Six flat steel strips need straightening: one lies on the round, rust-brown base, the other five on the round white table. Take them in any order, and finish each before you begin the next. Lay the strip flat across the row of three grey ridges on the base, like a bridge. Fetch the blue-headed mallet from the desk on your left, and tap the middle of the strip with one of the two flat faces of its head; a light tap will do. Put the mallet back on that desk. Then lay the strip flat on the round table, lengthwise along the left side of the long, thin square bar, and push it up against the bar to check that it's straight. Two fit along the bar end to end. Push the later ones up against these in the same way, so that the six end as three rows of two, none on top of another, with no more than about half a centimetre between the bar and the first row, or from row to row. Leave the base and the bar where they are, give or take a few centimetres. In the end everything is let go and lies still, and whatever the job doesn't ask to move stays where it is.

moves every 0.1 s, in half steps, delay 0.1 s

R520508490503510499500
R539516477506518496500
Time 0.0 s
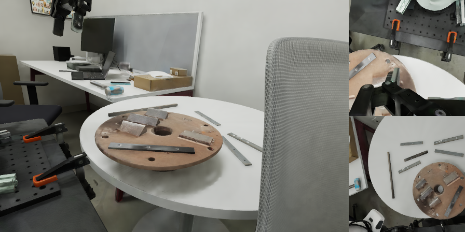C520 R436502372493596471421513560084e363409304

R585534453511540491500
R622548431515558486500
R649558413518570485500
R660564406518576485500
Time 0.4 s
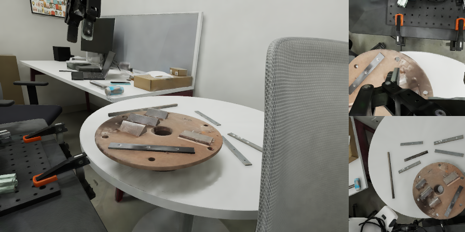C520 R447507367493598479434511574084e363408307

R665566403518580485500
R664568405518580485500
R651564413515574488500
R640558420511568491500
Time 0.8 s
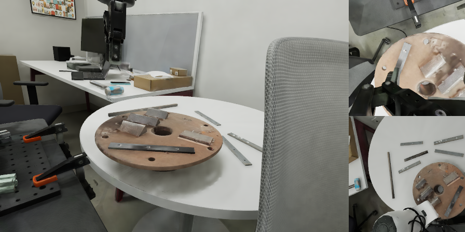C520 R470516353496600494468504595084e370402317

R613542439506552494500
R590532456504540495500
R558518477503526499500
R535506490501516498500
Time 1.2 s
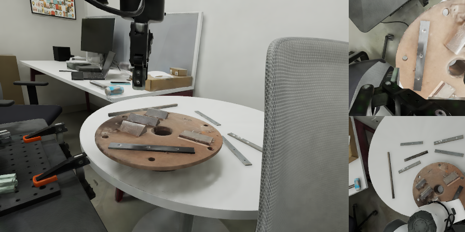C520 R485523344500600499492501600084e384398323

R522498497500510500500
R515494499501506498500
R511494497
R509494497
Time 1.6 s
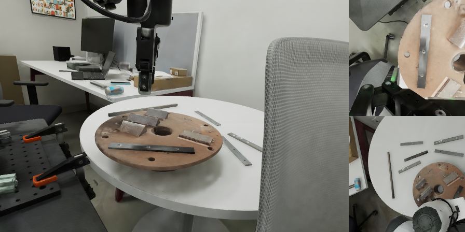C520 R488524343500600499495501600084e387397324

R508496496
R505498497
hold
hold
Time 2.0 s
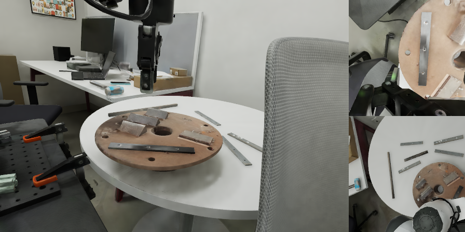C520 R489523343500600500497500600084e387397324

hold
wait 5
R501520503500500500460
R501540504500500500460
R498570506500500500460
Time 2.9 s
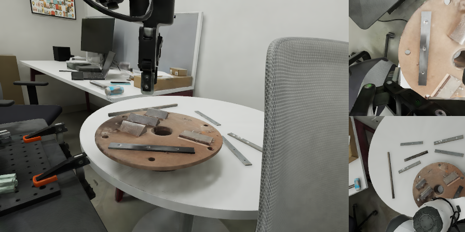C520 R489524343500600500497500600082e388397324

R494592506499500502470
R491592508499500502479
R491592508501498503489
R493586508
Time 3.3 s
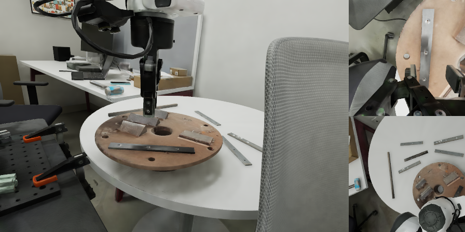C520 R490535344501600500498500600042e398397327

R493566508
R493560508
R493550508
R493538508
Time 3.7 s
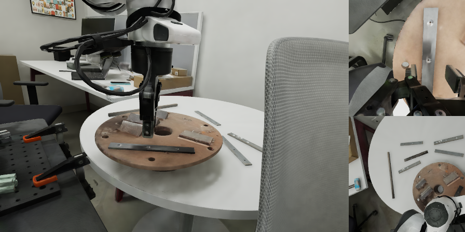C520 R490545344500600500499500600041e409398330

R492534506500494500500
R492528506500494500500
R494524506500494500500
R494522506500494500500
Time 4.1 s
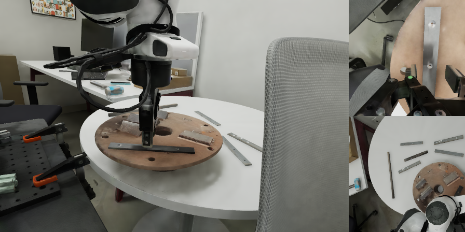C520 R489551344500600499500501600041e414399332

R494520506502494501500
R494514506502494501500
R494512504500492500500
R496512505500492500500
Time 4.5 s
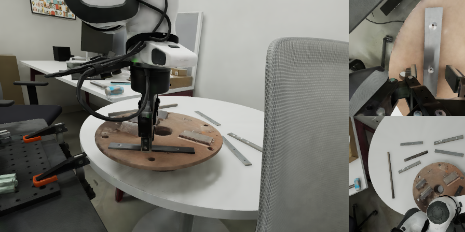C520 R489553344500600500500500600041e417399333

R496510505500492500500
R496510505500492500500
R497506503500492500500
R499502504500492500500
